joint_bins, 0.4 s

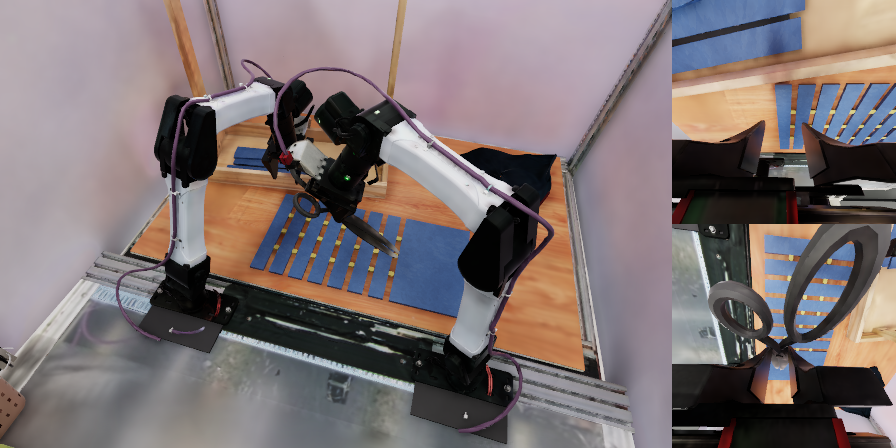R joints 58 98 104 -73 -12 -34, 177 10 223, 1 44 -90, 100 7 4, 26. L joints -15 111 96 -64 -3 -15, 363 205 102, 17 0 -98, 0 -100 0, 60. Camera -325 -133 810, 61 18 -77, 28 -96 0

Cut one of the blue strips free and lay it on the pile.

148 118 104 162 120 99 0 128 128 128 128 128 128 171
